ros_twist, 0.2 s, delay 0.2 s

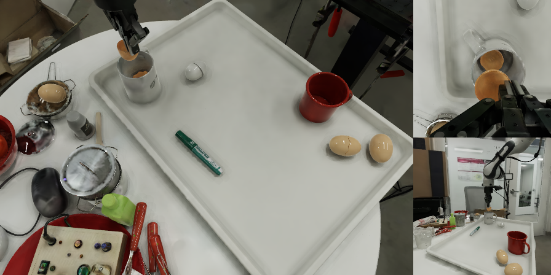R 667 -269 156, -1 -1 -100, 0 100 -1, 5. Camera 841 148 596, -30 -34 -89, -74 67 0

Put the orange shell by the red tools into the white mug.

twist: {linear: {x: -0.001, y: 0.000, z: -0.122}, angular: {x: 0.00, y: 0.00, z: 0.00}}
gripper: {position: 0.000}
